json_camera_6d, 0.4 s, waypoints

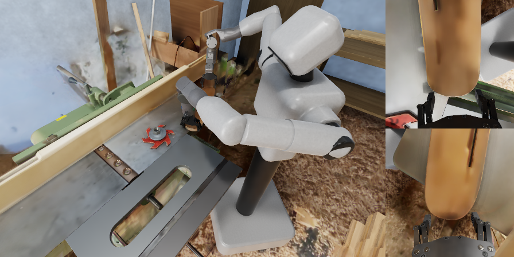R 101 -269 1275, -4 88 48, -100 -7 6, 72. L -8 -4 1023, 6 54 84, 95 22 -21, 71. Camera 758, 0 -69 -72
{"right": {"position": [0.101, -0.269, 1.275], "rotation": [-0.087, 0.471, -0.878, -0.995, -0.075, 0.058], "gripper": 0.072}, "left": {"position": [-0.008, -0.004, 1.023], "rotation": [0.292, -0.817, 0.498, 0.955, 0.215, -0.206], "gripper": 0.071}}

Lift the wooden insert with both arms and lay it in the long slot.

{"right": {"position": [0.099, -0.258, 1.273], "rotation": [-0.088, 0.472, -0.877, -0.996, -0.072, 0.061], "gripper": 0.072}, "left": {"position": [-0.006, -0.007, 1.034], "rotation": [0.293, -0.816, 0.498, 0.954, 0.218, -0.205], "gripper": 0.072}}
